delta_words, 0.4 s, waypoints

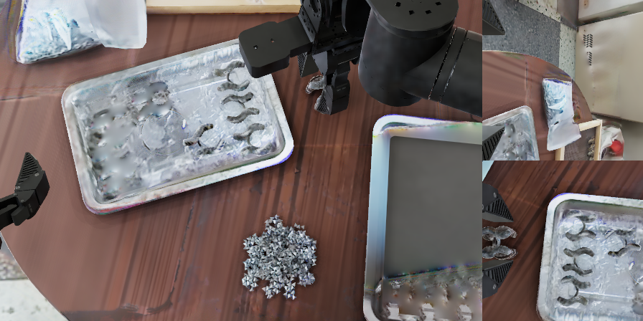R 107 892 402, -2 100 -2, -38 1 93, 51. L -313 816 272, -6 59 81, 99 -3 10, 108. Camera 945, 0 95 31, 100 0 0

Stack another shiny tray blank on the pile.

R left 87 up 17 near 22 tipaway 1 cw 4 tipright 1 open 1
